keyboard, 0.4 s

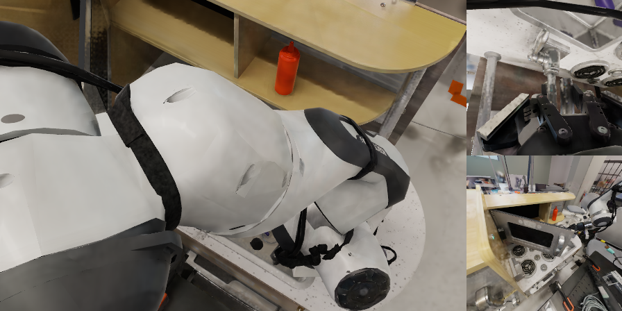R 154 774 380, 0 67 74, -100 1 -1, 40. Camera 913, 0 87 49, 100 0 0

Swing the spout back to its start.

> d43 w25 q6 x7
